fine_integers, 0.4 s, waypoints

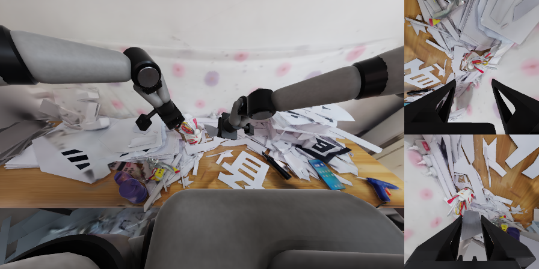R 431 -23 230, 47 29 -83, -88 8 -47, 38. L 439 179 290, 42 -4 -91, 73 61 31, 73. Base. Camera 62 58 588, 70 0 -71, 0 -100 1
43074,-2296,22981,-18059,18221,-1758,3758,43885,17886,28963,12203,24402,2177,7266,0,0,0

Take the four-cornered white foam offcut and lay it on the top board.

45855,2401,24920,-19239,15754,-1986,2595,43884,15198,30453,14700,22085,3067,7402,-12,-2,5
